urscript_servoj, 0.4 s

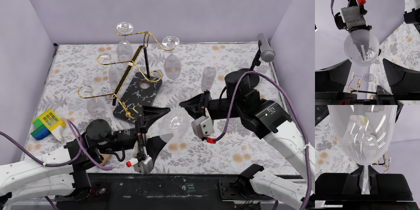R joints 34 54 60 -37 -46 -87, 185 -63 309, 10 92 -38, 47 29 83, 9. L joints -66 47 33 19 18 62, 118 -13 322, 12 -99 7, -43 -12 -90, 91. Camera -190 3 940, 52 2 -85, 0 -100 -2
servoj([0.5880, 0.9423, 1.0408, -0.6535, -0.8005, -1.5258]) # right
rq_move(230) # right
servoj([-1.1444, 0.8174, 0.5720, 0.3261, 0.3070, 1.0790]) # left
rq_move(2) # left

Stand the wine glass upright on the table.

servoj([0.5902, 0.9420, 1.0399, -0.6431, -0.7993, -1.5281]) # right
rq_move(255) # right
servoj([-1.2192, 0.8949, 0.6507, 0.3404, 0.1899, 1.0961]) # left
rq_move(1) # left
